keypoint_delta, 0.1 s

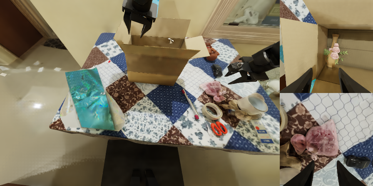R 423 327 263, -11 98 17, -6 -18 98, 39. L -16 185 379, -22 95 23, 97 24 -7, 44. Base. Camera 435, 0 87 50, 100 -1 0

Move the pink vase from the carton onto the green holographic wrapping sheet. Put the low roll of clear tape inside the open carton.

R490503483510500495496505485 L507508501493500497502501497
